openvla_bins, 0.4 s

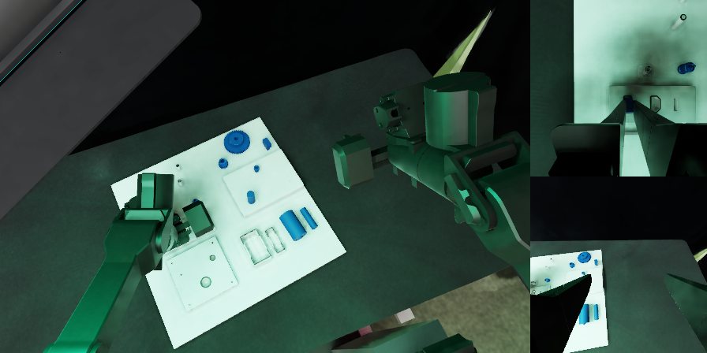R 166 -68 551, -24 -38 90, 94 -32 11, 86. L -198 121 745, -14 13 98, 88 -44 18, 7. Camera 757, -2 -43 -90

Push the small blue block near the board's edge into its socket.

128 128 128 128 128 128 255 128 129 130 128 128 128 0
